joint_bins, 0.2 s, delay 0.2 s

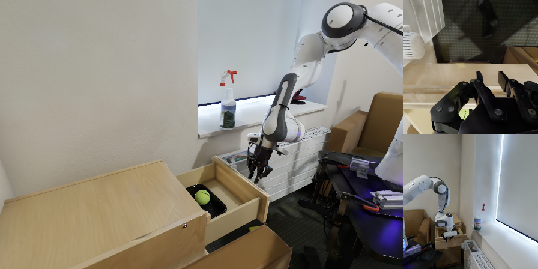R joints -38 51 24 -132 22 188 -94, 487 -85 -81, 20 19 -96, -73 69 -1, 36. Camera 509 762 486, 24 -89 -39, -97 -26 0

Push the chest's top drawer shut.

135 130 127 133 131 127 131 103
